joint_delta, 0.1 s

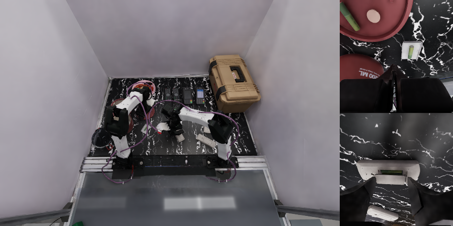R joints 54 110 83 -58 -13 -61, 209 -13 48, -13 17 -98, 90 43 -5, 61. L joints -17 108 83 -68 -1 15, 289 227 70, -4 2 -100, -52 -85 0, 0. Camera -179 32 952, 50 0 -86, -1 -100 0

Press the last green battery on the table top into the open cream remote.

R500499499500499500495 L500502504498498498500
